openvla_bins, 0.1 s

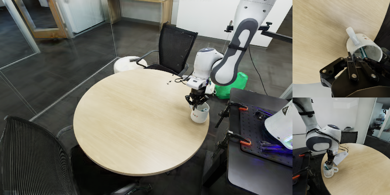R 289 63 857, 2 83 55, 100 0 -3, 7. Camera 741, -1 -72 -70

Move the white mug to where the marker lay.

128 130 130 128 128 128 0
